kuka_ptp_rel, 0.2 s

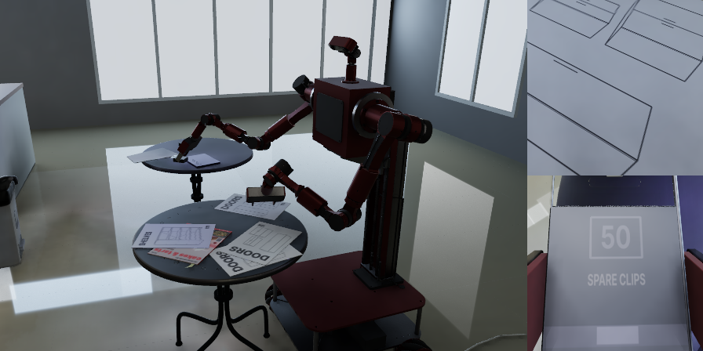R joints 134 -63 -43 -59 -8 71 -16, 563 -857 61, 45 -37 -81, -64 -77 0, 53. L joints -105 -103 146 -94 -38 76 42, 338 -110 53, -17 -74 -65, -97 24 -1, 87. Camera 988 1677 873, -32 -88 -34, -94 34 0

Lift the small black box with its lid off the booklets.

R: PTP_REL {A1 0.46, A2 1.69, A3 0.58, A4 5.42, A5 -0.40, A6 -3.39, A7 0.13}
R: GRIP(39.8)
L: PTP_REL {A1 0.88, A2 -1.03, A3 -1.22, A4 -0.05, A5 0.91, A6 1.28, A7 0.89}
